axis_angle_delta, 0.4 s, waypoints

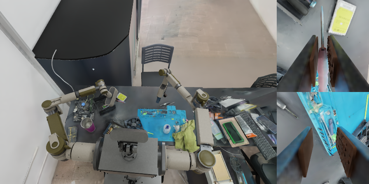R 539 -181 130, -43 18 -88, -82 33 47, 28. L 505 194 148, 29 -14 -95, 92 -23 31, 11. Camera -124 -45 1373, 51 3 -86, 8 -100 1

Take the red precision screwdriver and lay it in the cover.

right position: 4.0 -8.0 -4.9; rotation: -0.05 -0.50 0.87 38.5; gripper: 2.8
left position: 1.0 9.5 -2.8; rotation: 0.00 0.22 0.98 42.0; gripper: 0.0
